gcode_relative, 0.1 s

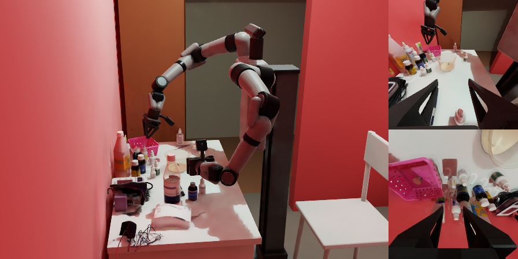R 477 -89 142, 31 7 -95, -22 98 0, 41. L 268 227 139, 12 -98 -16, -99 -12 0, 64. Camera 425 1803 857, -9 -94 -34, -100 9 0

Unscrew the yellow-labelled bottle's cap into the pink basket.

T1 G91 G1 X1.1 Y14.8 Z0.3 A0.1 B-0.6 C-2.1 S45.4
T2 G91 G1 X0.0 Y0.0 Z0.0 A0.0 B0.0 C0.0 S65.3
